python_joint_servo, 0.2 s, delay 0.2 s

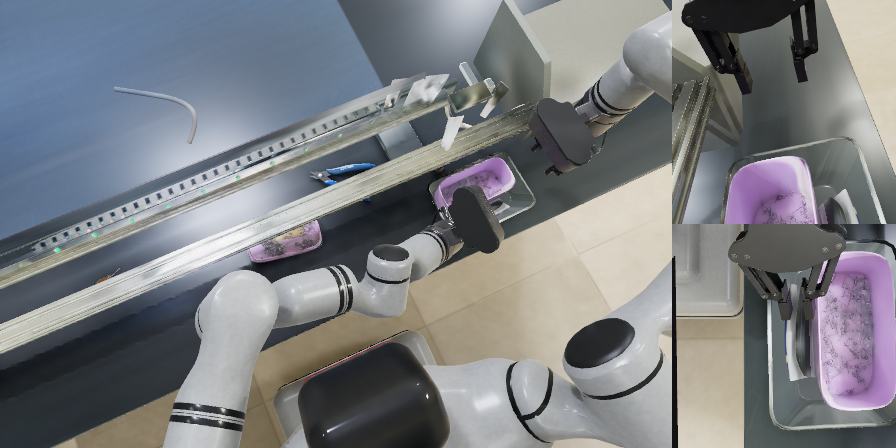R joints 21 53 -87 -81 -99 -105 94, 274 -455 126, 0 0 -100, 100 0 0, 40. L joints -105 -120 158 63 132 22 -218, 240 -328 56, 17 -72 -67, -97 1 -25, 15. Camera 136 7 886, 23 -10 -97, -41 -91 0
right.servo_j([0.366, 0.920, -1.522, -1.411, -1.722, -1.841, 1.634])
right.gripper.move(0.040)
left.servo_j([-1.827, -2.100, 2.756, 1.102, 2.310, 0.388, -3.812])
left.gripper.move(0.015)

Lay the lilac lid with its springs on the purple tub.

right.servo_j([0.365, 0.926, -1.520, -1.433, -1.715, -1.844, 1.686])
right.gripper.move(0.018)
left.servo_j([-1.824, -1.983, 2.732, 1.268, 2.286, 0.459, -3.835])
